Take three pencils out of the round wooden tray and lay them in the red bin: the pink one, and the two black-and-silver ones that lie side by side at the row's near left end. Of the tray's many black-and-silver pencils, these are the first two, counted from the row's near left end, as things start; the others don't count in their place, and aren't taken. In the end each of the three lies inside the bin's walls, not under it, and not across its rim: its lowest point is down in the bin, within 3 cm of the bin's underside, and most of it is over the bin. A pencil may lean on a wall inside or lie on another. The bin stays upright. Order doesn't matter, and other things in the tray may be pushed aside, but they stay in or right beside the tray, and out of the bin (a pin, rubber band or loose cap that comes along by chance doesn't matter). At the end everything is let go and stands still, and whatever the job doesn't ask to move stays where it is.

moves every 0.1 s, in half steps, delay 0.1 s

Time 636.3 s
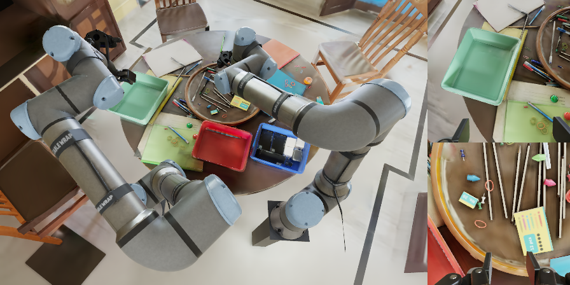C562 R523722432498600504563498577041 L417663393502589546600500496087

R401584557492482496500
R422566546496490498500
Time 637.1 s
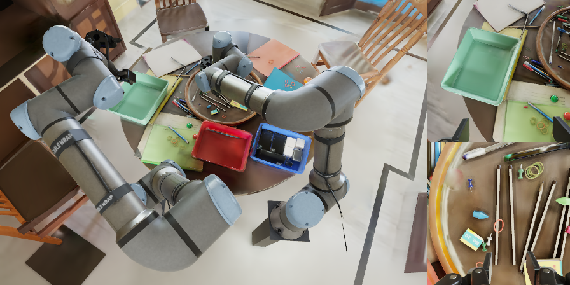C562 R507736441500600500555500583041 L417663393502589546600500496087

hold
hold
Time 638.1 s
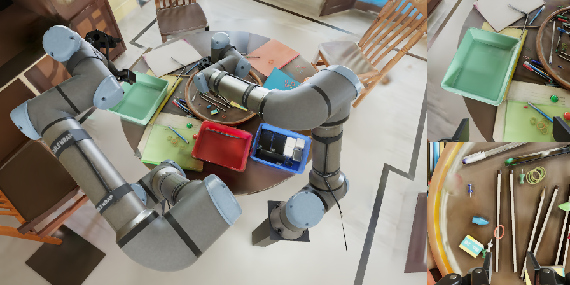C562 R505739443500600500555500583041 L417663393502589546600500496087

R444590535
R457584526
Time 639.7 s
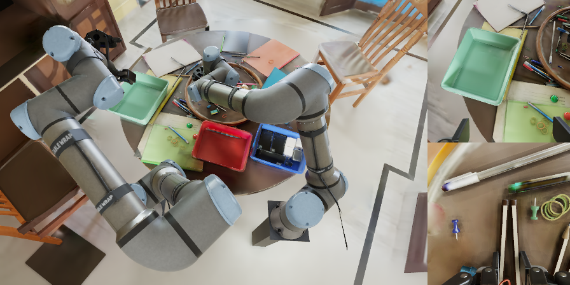C562 R497758448500600500555500583020 L417663393502589546600500496087

R502500500500500500486
R502500500500500500486
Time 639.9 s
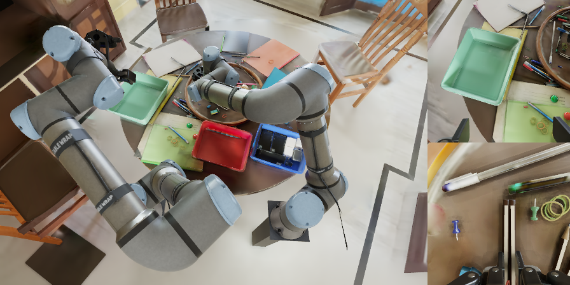C562 R497758448500600500555500583014 L417663393502589546600500496087

R502500500500500500486
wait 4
R502484500
R502468500
R502438498
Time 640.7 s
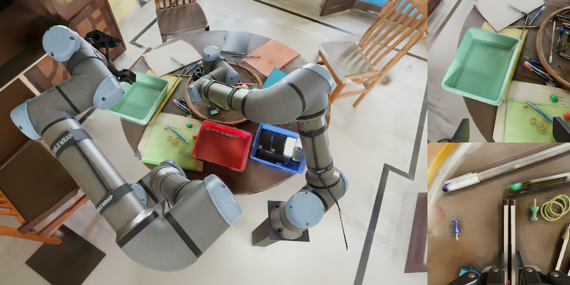C562 R497758448500600500555500583014 L417663393502589546600500496087

R500410500
R502400496
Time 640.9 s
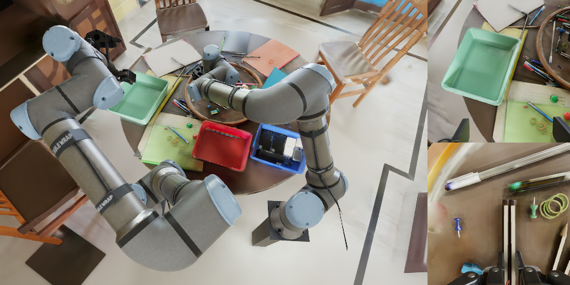C562 R497756448500600500555500583014 L417663393502589546600500496087

R503398490
R505410480
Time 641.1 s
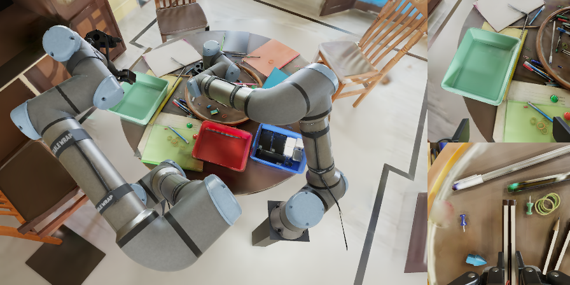C562 R497750448500600500555500583014 L417663393502589546600500496087

R507422472
R508442462
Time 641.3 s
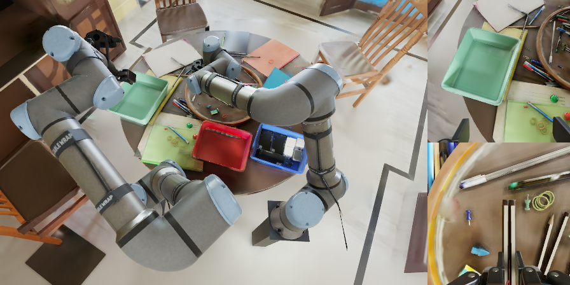C562 R497745447500600500555500583014 L417663393502589546600500496087

R510458453
R508474462
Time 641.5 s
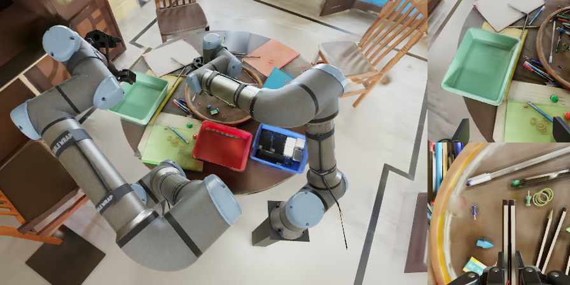C562 R498741445500600500555500583014 L417663393502589546600500496087

R507484474
R505490484
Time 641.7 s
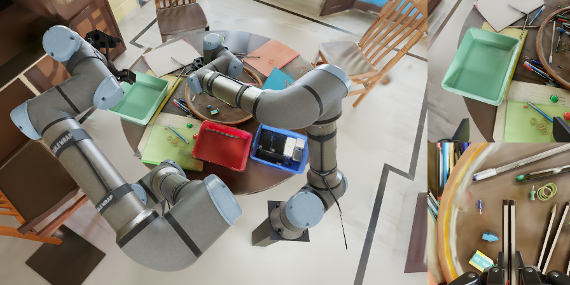C562 R498739442500600500555500583014 L417663393502589546600500496087

R504494492
R502494496
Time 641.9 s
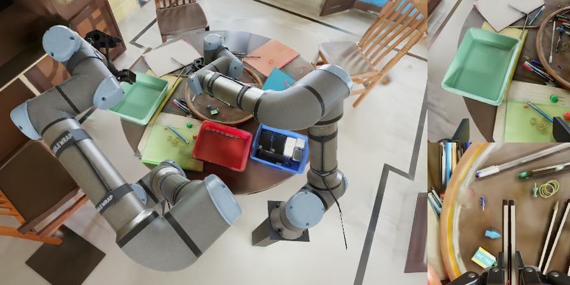C562 R498739441500600500555500583014 L417663393502589546600500496087

R500496498
hold
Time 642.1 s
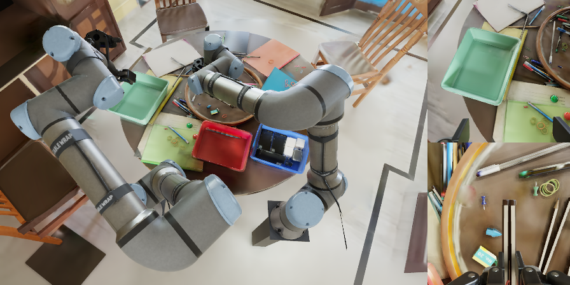C562 R499738440500600500555500583014 L417663393502589546600500496087

hold
hold
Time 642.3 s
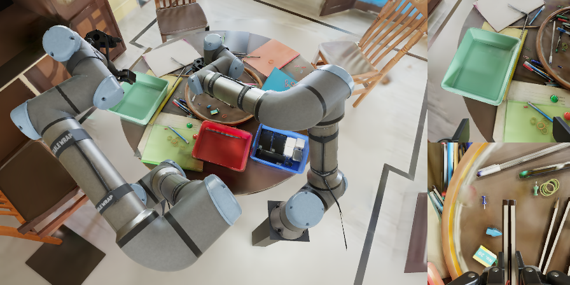C562 R498738440500600500555500583014 L417663393502589546600500496087

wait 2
R503500484500498500490
R504500466500496500490
R508502427500490500490
R513500395500486500490
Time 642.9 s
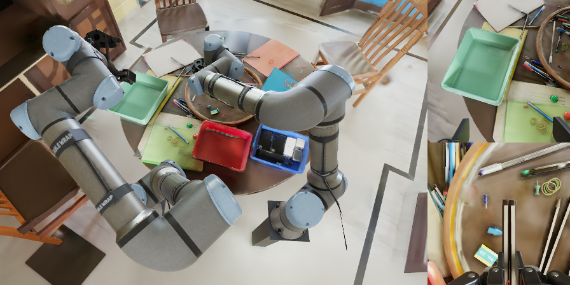C562 R499738439500600500555500584014 L417663393502589546600500496087

R519500353500476500490
R523500321500468500490
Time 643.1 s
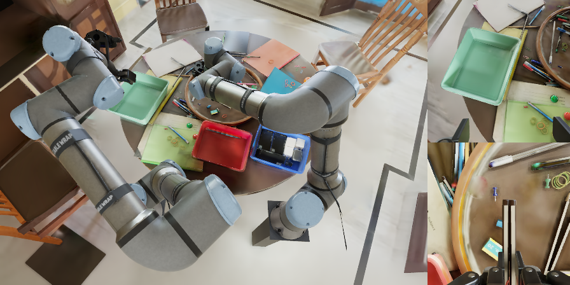C562 R499738433500600500553500585014 L417663393502589546600500496087

R526502296500462500490
R529502282500458500490
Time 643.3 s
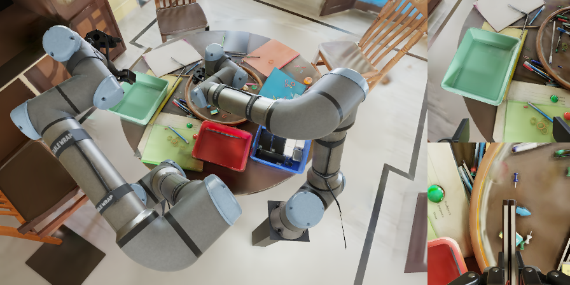C562 R500738423500600500548500588014 L417663393502589546600500496087

R527508290500462500490
R526512302500466500490
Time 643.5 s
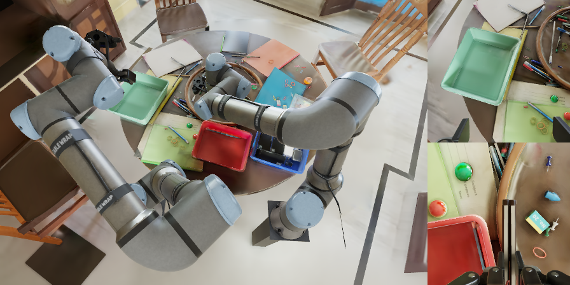C562 R502738410500600500540500592014 L417663393502589546600500496087

R523526329500476500490
R522538351500484500490
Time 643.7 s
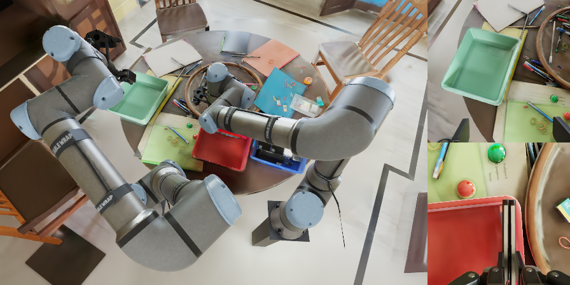C562 R503738398499600500533500594014 L417663393502589546600500496087

R518558379500492500490
R515574401
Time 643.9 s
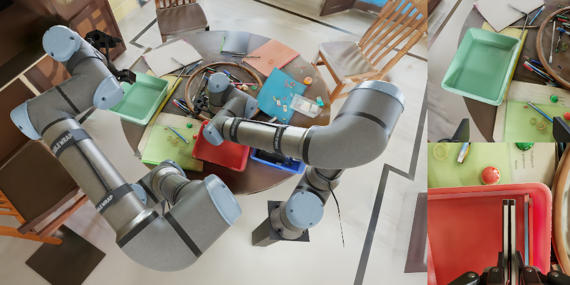C562 R504740389499600500529500596014 L417663393502589546600500496087

R511588431
R508596454
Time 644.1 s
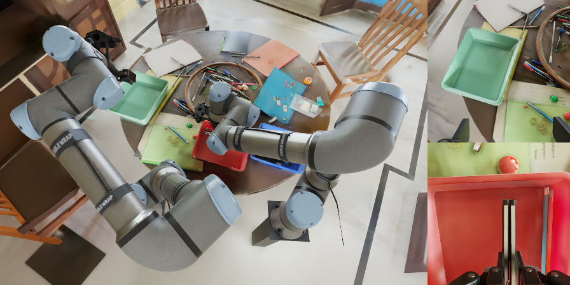C562 R505744382499600500528500596014 L417663393502589546600500496087

R507588474
R505578484
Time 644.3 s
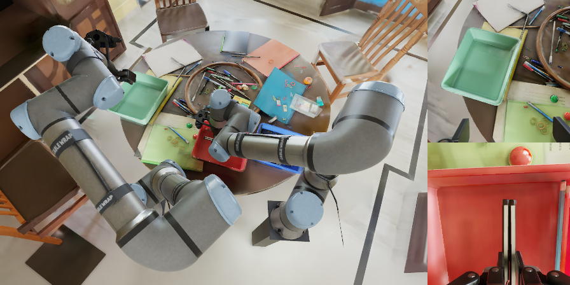C562 R505750379499600500528500596014 L417663393502589546600500496087

R504556492500500498514
R502538496500500498513
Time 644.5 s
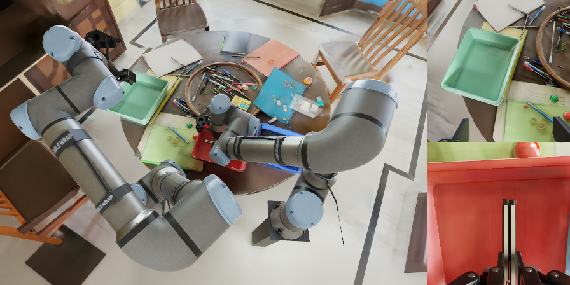C562 R505754378499600500528500596014 L417663393502589546600500496087

R502522498500500498513
R502512498500500500513
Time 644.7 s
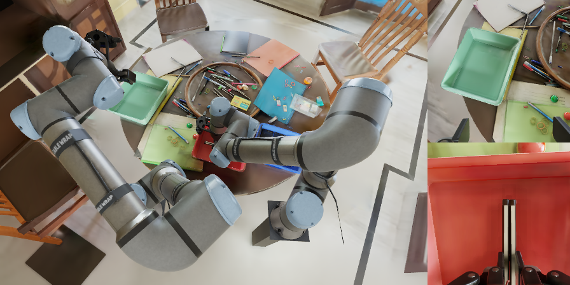C562 R505757378499600500528500596018 L417663393502589546600500496087

R502508500500500500505
R502504500
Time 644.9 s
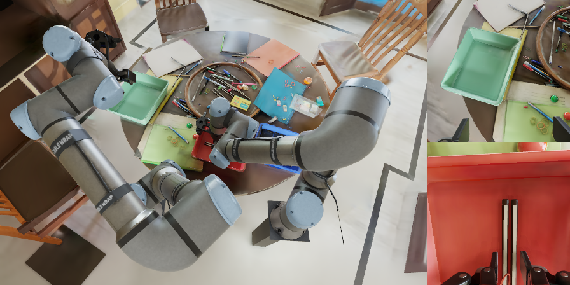C562 R506758378500600500528500596028 L417663393502589546600500496087

hold
hold
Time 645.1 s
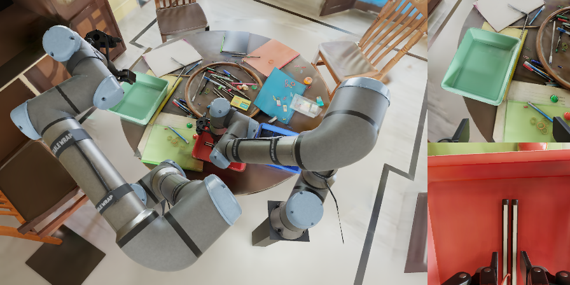C562 R506758378499600500528500596027 L417663393502589546600500496087

R502484500
R502468500
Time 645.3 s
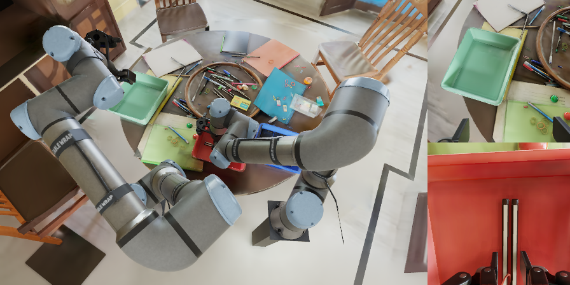C562 R506758378500600500528500596027 L417663393502589546600500496087

R502436504
R503408512
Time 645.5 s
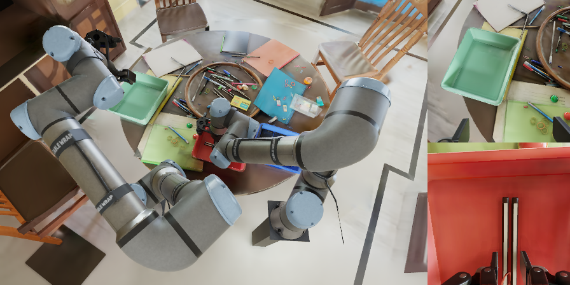C562 R506757378500600500528500596027 L417663393502589546600500496087

R512396531
R521390551500498500500
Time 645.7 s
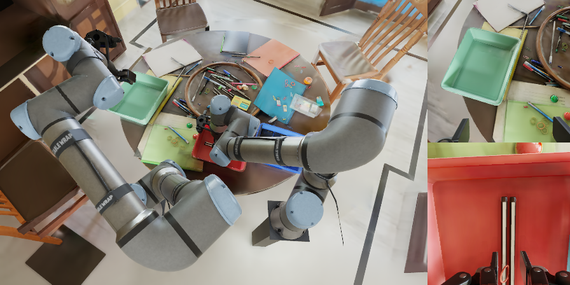C562 R506752378500600500528500596027 L417663393502589546600500496087

R536404584500496500490
R548418612500492500490
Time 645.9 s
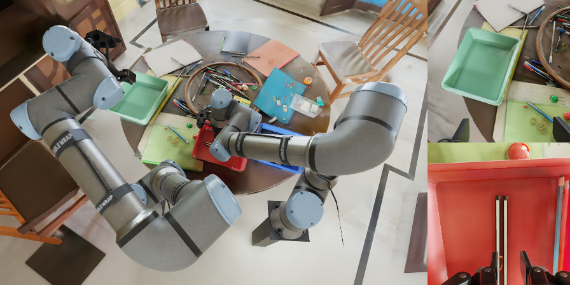C562 R507746381500600500528500596027 L417663393502589546600500496087

R561442643500490500490
R573462669500488500490
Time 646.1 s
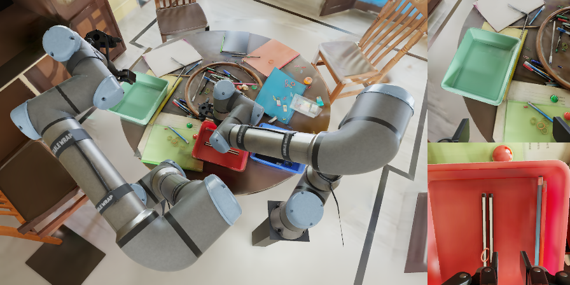C562 R510741387500600500527500596023 L417663393502589546600500496087

R582480686500486500500
R588490698500484500500
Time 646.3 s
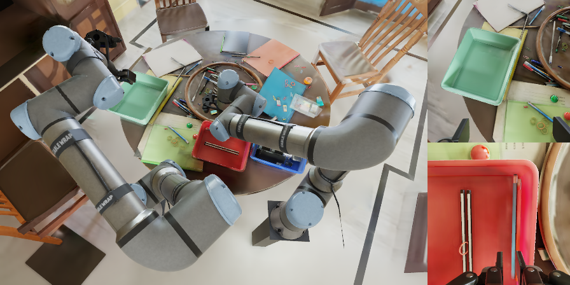C562 R514739397500600500524500597017 L417663393502589546600500496087

R591496704500482500500
R593498708500482500500
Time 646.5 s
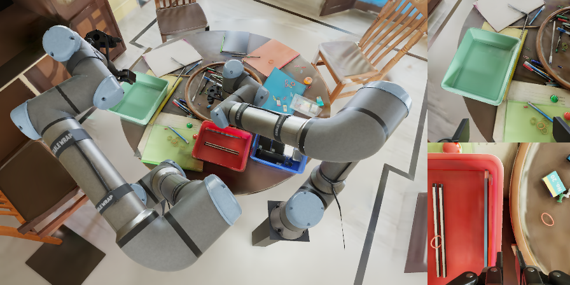C562 R519738408500600500521500598017 L417663393502589546600500496087

R595500707500482500500
R595500709500482500500
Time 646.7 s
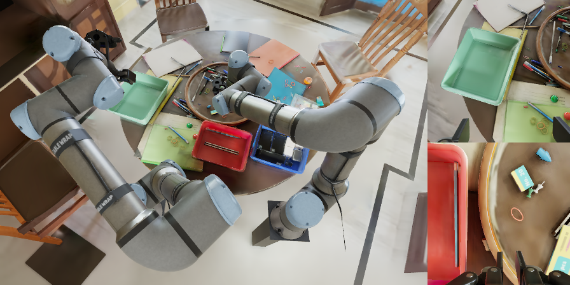C562 R524738421500600500517500598017 L417663393502589546600500496087

R595500709500482500500
R595500709500484500500
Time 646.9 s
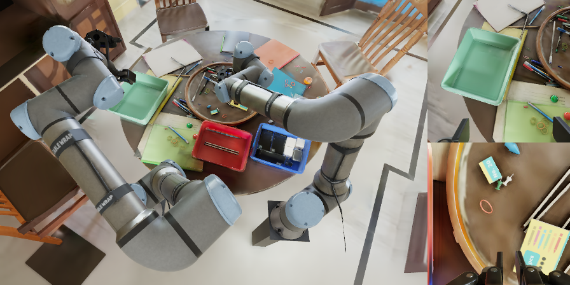C562 R529738433500600500514500599017 L417663393502589546600500496087

R593500704500486500500
R592502700500488500500
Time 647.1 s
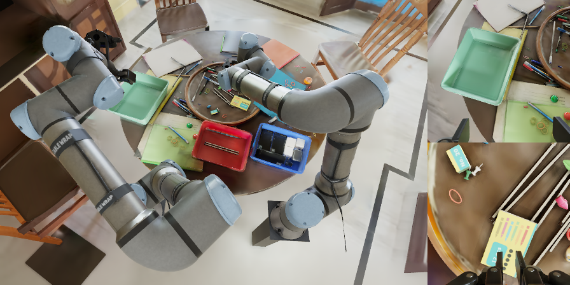C562 R535738446500600500510500599017 L417663393502589546600500496087

R583502678500492500500
R574500660
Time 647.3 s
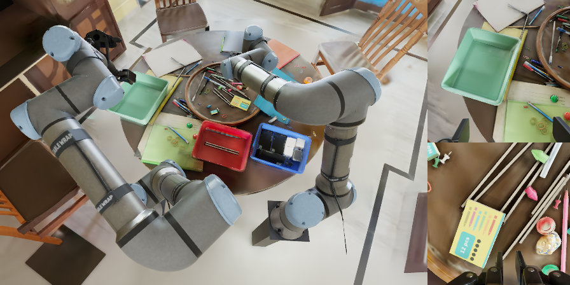C562 R540738458500600500508500600017 L417663393502589546600500496087

R559500627
R547500602
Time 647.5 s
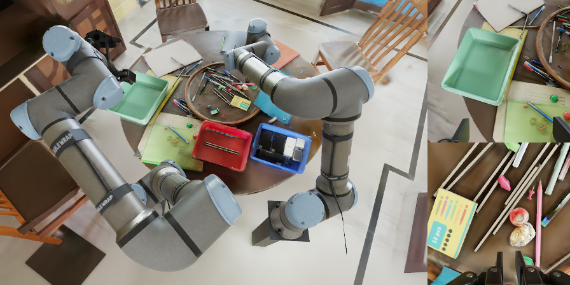C562 R545739468500600499506501600017 L417663393502589546600500496087

R531498566
R520498541
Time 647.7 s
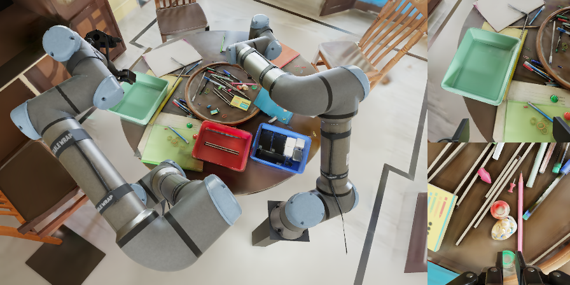C562 R548739474500600499506501600017 L417663393502589546600500496087

R511498521
R505498512
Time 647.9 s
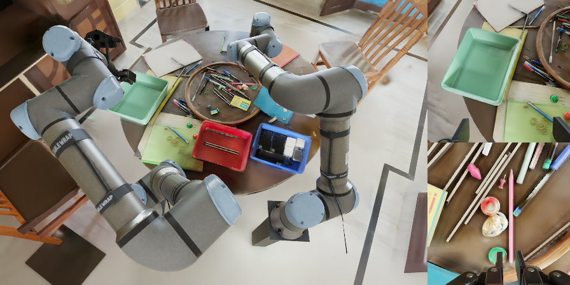C562 R549739477500600499506501600017 L417663393502589546600500496087

R502498506
R502496502
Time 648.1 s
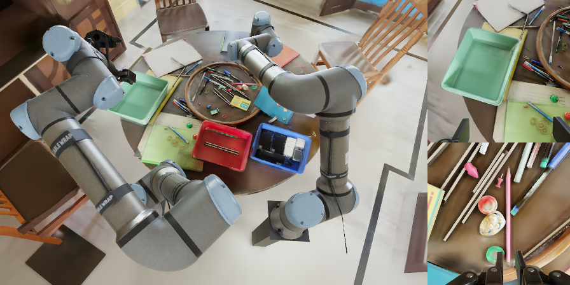C562 R549739478500600499506501600017 L417663393502589546600500496087

R500498500
hold
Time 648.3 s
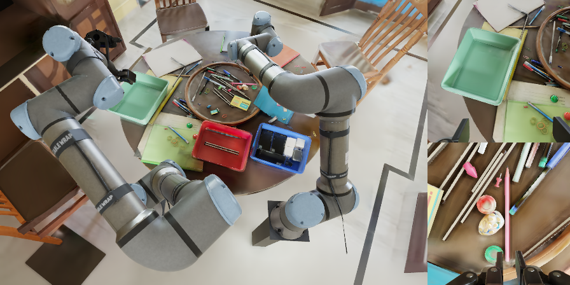C562 R550739478500600499506501600017 L417663393502589546600500496087

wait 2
R500518500
R500536500
R502562502
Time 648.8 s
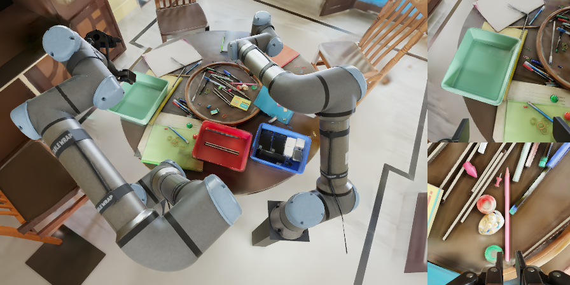C562 R550739478500600500506500600017 L417663393502589546600500496087

R504586502
R504592502
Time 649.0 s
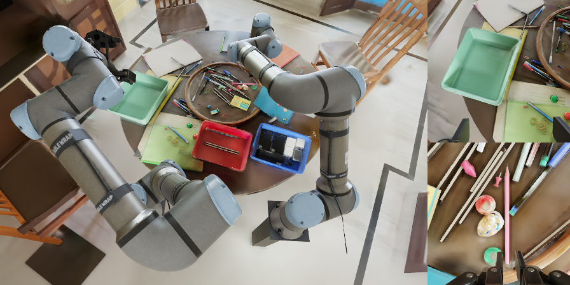C562 R550742478500600500506500600017 L417663393502589546600500496087

R504590502
R502576500
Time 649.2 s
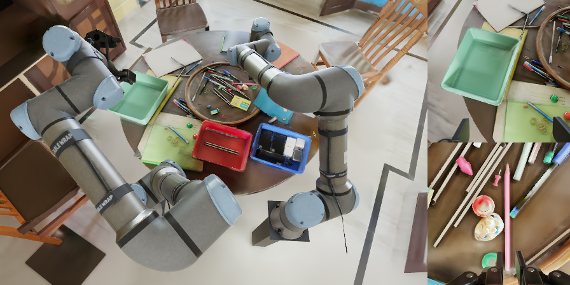C562 R550747479500600500506500600017 L417663393502589546600500496087

R502562500
R502546500
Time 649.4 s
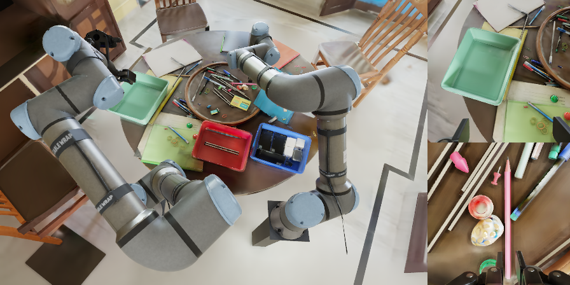C562 R550752479500600500506500600017 L417663393502589546600500496087

R502536500
R502528500
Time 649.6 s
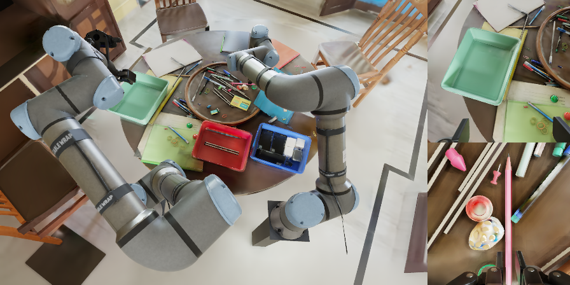C562 R550755479500600500506500600017 L417663393502589546600500496087

R502522500
R500518500
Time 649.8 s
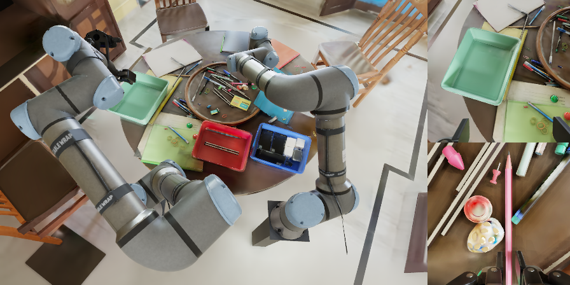C562 R550756479500600500506500600017 L417663393502589546600500496087

R500516500
R500512500500500500483
